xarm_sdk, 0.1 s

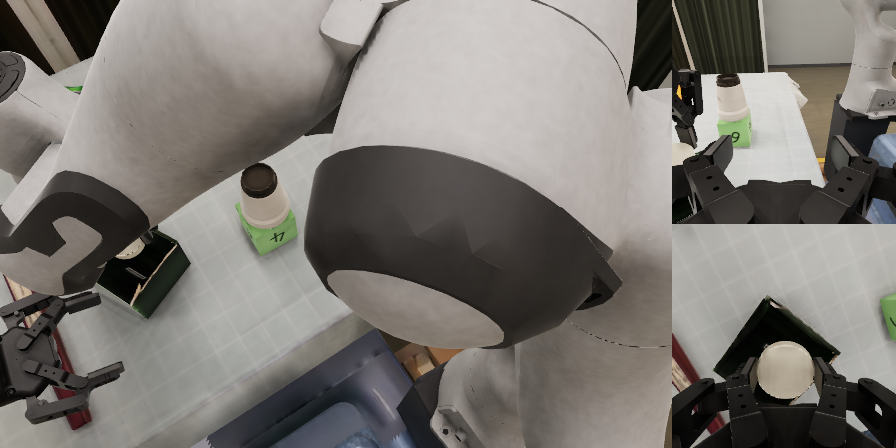R 410 107 132, 2 0 -100, -33 -94 0, 49. L 269 156 183, -1 -96 -26, -100 1 -1, 85. Camera -6 -9 826, 38 -20 -90, -47 -88 -1
right.set_servo_cartesian([410.2, 106.9, 131.9, -179.9, -0.9, -19.5])
right.set_gripper_position(487)
left.set_servo_cartesian([269.1, 156.5, 182.5, -178.5, -74.7, -92.2])
left.set_gripper_position(847)

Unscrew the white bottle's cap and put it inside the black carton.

right.set_servo_cartesian([410.3, 112.4, 125.7, -180.4, 0.1, -19.5])
right.set_gripper_position(87)
left.set_servo_cartesian([268.8, 155.8, 180.7, -179.2, -75.0, -91.0])
left.set_gripper_position(845)
